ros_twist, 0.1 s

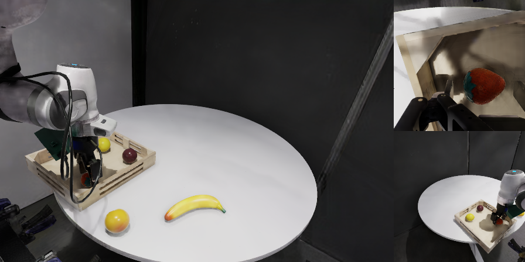R 410 81 29, 0 -1 -100, 17 99 -1, 74. Camera 107 -479 532, 75 48 -46, 58 -80 12

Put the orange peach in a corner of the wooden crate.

twist: {linear: {x: -0.015, y: -0.095, z: 0.170}, angular: {x: 0.00, y: 0.00, z: 0.00}}
gripper: {position: 0.073}
